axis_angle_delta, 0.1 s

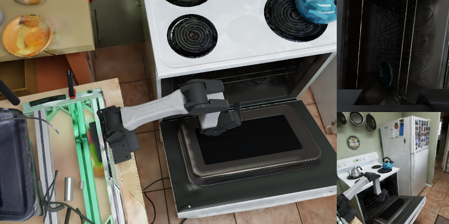R 386 100 -195, 40 79 -46, 3 -52 -86, 30. Camera 53 -413 1173, 12 34 -93, 95 -32 0

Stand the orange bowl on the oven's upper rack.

position: -3.2 -2.0 4.8; rotation: 0.19 0.19 0.96 4.4; gripper: 3.1
